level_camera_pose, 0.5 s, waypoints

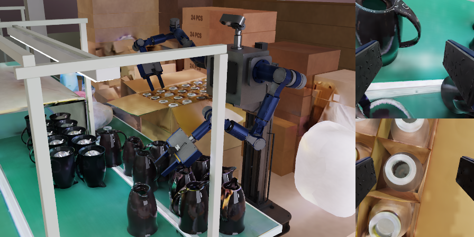R -127 603 2222, 36 87 -34, -69 1 -72, 80. L -69 720 1367, -73 67 -16, -46 -31 83, 60. Camera 946, 0 34 94, 100 0 0
R468651805536587466431501428080 L483680592427567484454469583060

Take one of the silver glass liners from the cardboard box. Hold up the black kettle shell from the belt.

R485658796546560435418500443080 L471691589419558491468469590060
